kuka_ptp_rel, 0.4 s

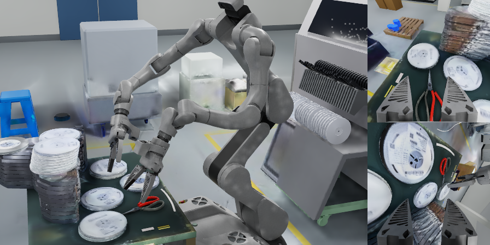R joints -9 -36 -60 -76 -73 35 13, 614 32 106, 39 64 -66, -11 74 66, 119. L joints 41 16 4 -101 -57 68 48, 609 271 84, 56 10 -82, 18 -98 0, 118. Base. Camera 1112 1727 939, -42 -84 -34, -90 44 0

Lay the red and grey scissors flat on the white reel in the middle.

R: PTP_REL {A1 0.57, A2 0.96, A3 -0.77, A4 0.75, A5 -0.38, A6 0.34, A7 1.48}
R: GRIP(73.1)
L: PTP_REL {A1 0.32, A2 -0.05, A3 0.49, A4 0.47, A5 0.28, A6 -1.03, A7 -0.10}
L: GRIP(72.5)
